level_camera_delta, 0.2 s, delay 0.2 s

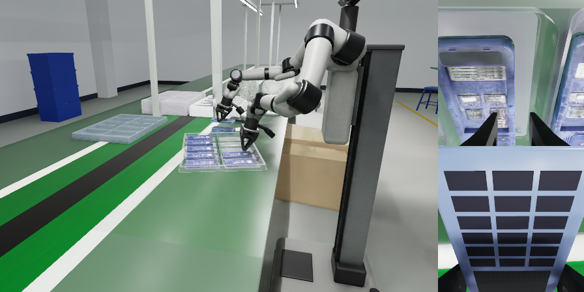R 10 399 1642, -30 95 12, -36 0 -93, 55. L 109 425 1230, -25 97 -2, 6 0 -100, 20. Camera 477, 0 32 95, 100 0 0

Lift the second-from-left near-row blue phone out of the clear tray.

R501514499499501500459 L495508502501500501501
